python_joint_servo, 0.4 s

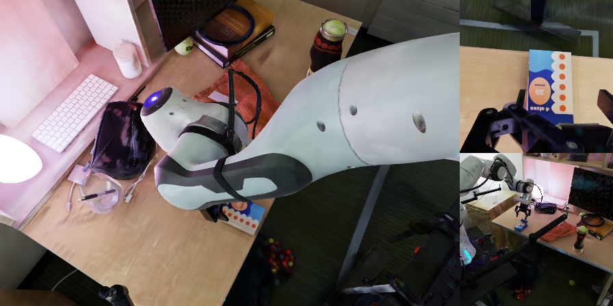R joints 16 59 3 -78 -2 110 -5, 561 187 94, -45 -13 -88, -37 93 5, 87. Camera 413 351 804, 32 -32 -89, -69 -72 1
arm.servo_j([0.277, 1.036, 0.045, -1.364, -0.033, 1.920, -0.080])
arm.gripper.move(0.087)

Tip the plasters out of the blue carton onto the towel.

arm.servo_j([0.291, 1.063, 0.036, -1.330, -0.067, 1.927, -0.029])
